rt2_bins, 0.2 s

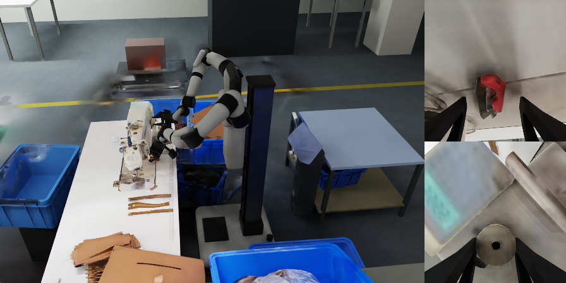R 452 -218 132, 88 -35 -32, 0 67 -74, 37. L 472 -32 12, 44 -13 -89, 30 95 1, 52. Base. Camera 327 1641 1245, -9 -82 -56, -99 11 0

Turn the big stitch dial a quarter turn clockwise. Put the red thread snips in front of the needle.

0 128 128 128 138 128 127 166 127 126 128 127 128 128 123 128 128 128
